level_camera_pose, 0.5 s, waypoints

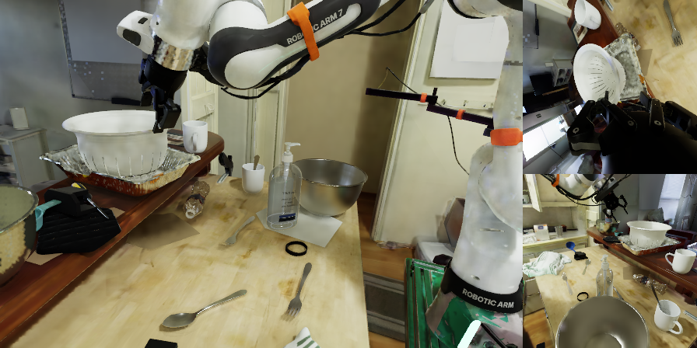R -229 157 685, -41 78 47, 50 62 -60, 72. Camera 517, 2 38 93, 100 -5 0
R443539421459578547550562440072

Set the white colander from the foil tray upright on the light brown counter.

R440539422457577548551564443072
